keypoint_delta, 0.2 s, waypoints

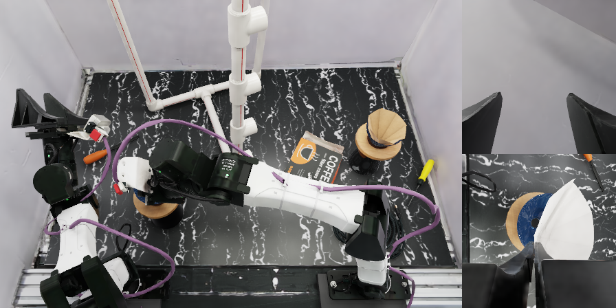R -179 710 327, -76 62 20, 0 -31 95, 0. L -411 571 475, -8 -54 84, 21 81 55, 69. Camera 976, -2 86 50, 100 2 0

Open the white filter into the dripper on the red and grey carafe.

R497523503483473506485476497 L500500500501504503499496498
